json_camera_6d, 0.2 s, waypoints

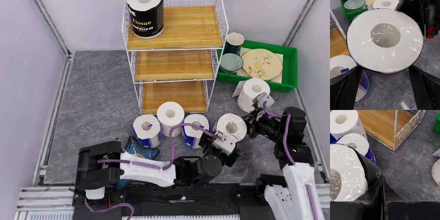R 263 35 853, -63 -44 64, 75 -55 36, 0. L 203 101 823, 57 -66 50, 82 51 -27, 76. Camera 956, -3 -49 -87
{"right": {"position": [0.263, 0.035, 0.853], "rotation": [-0.194, -0.712, -0.675, 0.751, -0.550, 0.364], "gripper": 0.000}, "left": {"position": [0.203, 0.101, 0.823], "rotation": [0.079, -0.559, -0.825, 0.820, 0.508, -0.266], "gripper": 0.076}}

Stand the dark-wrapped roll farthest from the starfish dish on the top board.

{"right": {"position": [0.230, -0.004, 0.803], "rotation": [-0.102, -0.725, -0.681, 0.800, -0.467, 0.377], "gripper": 0.000}, "left": {"position": [0.184, 0.056, 0.759], "rotation": [0.041, -0.538, -0.842, 0.703, 0.614, -0.359], "gripper": 0.076}}
